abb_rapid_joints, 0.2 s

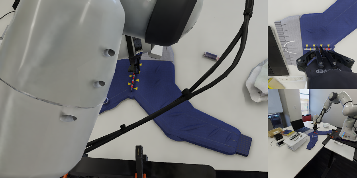R joints -30 53 20 -112 -39 157 -68, 565 -57 57, -1 2 -100, -100 6 1, 12. Camera 4 -199 850, 51 16 -85, 9 -99 -13
MoveAbsJ [-29.8,52.7,19.8,-111.6,-39.3,157.0,-67.8], vmax, fine, tool0;
g_MoveTo 11.8;

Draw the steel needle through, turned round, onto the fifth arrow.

MoveAbsJ [-28.7,53.8,17.8,-111.2,-40.9,158.8,-66.9], vmax, fine, tool0;
